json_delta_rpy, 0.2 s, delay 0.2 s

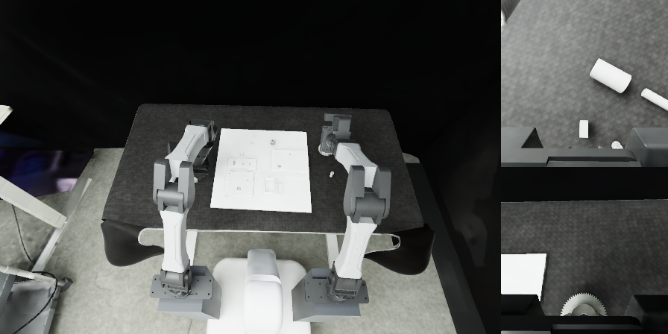R 536 -275 54, 72 -5 -69, -6 -100 1, 30. L 402 235 52, -13 45 -88, 96 27 0, 35. Camera -122 18 969, 52 2 -85, 3 -100 -1

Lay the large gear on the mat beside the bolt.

{"right": {"position": {"x": -11.9, "y": -22.3, "z": -8.4}, "rotation": {"roll": 0.0, "pitch": 0.2, "yaw": -2.3}, "grip": 0.26}, "left": {"grip": 0.46}}
